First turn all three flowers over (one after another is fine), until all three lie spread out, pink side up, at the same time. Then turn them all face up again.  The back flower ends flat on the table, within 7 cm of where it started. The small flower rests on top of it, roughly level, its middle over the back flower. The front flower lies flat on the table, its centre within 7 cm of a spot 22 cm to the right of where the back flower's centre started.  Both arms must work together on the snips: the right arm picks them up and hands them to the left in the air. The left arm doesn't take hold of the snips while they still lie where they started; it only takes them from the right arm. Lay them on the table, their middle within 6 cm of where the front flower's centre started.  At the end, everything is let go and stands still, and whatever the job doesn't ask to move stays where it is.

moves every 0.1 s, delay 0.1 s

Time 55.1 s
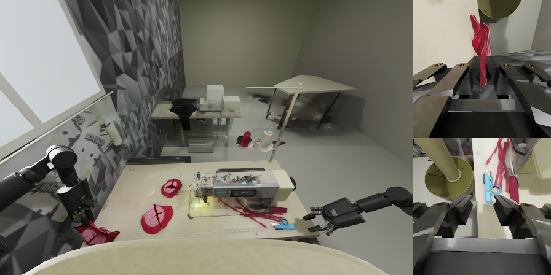C538 R621689317443582503505500600039e664603247 L366670315499596473490473404009e342600275 E500537

L501518546504499502500
L500524541504499501500
L501527540504499501500
L501527541505498502500
L501524543506499502500
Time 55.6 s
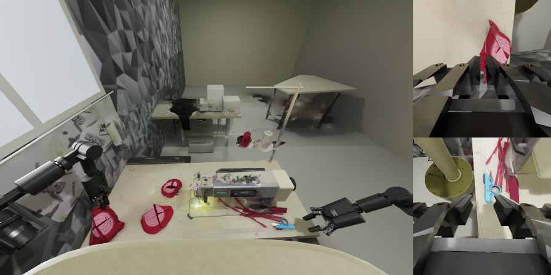C538 R621689317443582503505500600039e664603247 L367682338497598480493480402009e352600287 E500537

L501519545509500502500
L502515548513500502500
L501514548514500502500
L500513548515499503500
L501512548515499503500
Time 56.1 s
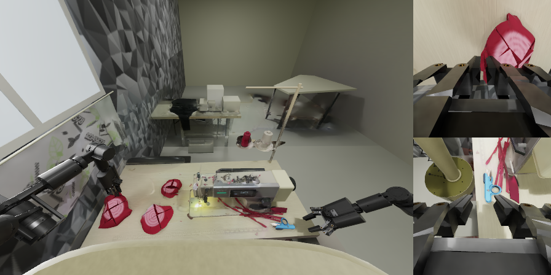C538 R621689317443582503505500600039e664603247 L367692363493600501494500400009e361601293 E500537

L501512548514500503500
L501512549514500503500
L501512548515500502500
L501512547515500502500
L501511545514500503500
